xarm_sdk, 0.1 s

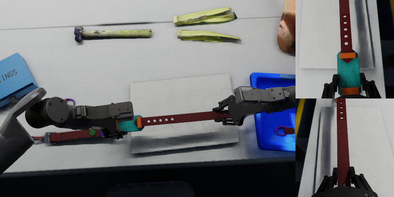R 434 -221 98, -3 75 -66, 100 4 0, 26. L 422 70 109, 3 -57 -82, -100 -5 0, 48. Camera 279 3 850, 28 -2 -96, -6 -100 0
right.set_servo_cartesian([434.4, -221.1, 97.7, -179.7, -48.6, 92.1])
right.set_gripper_position(305)
left.set_servo_cartesian([421.6, 70.0, 108.6, 179.9, -34.8, -87.3])
left.set_gripper_position(559)

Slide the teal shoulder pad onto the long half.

right.set_servo_cartesian([434.2, -221.1, 97.7, -179.6, -48.6, 92.0])
right.set_gripper_position(162)
left.set_servo_cartesian([423.2, 55.6, 108.0, 179.8, -35.0, -87.1])
left.set_gripper_position(424)
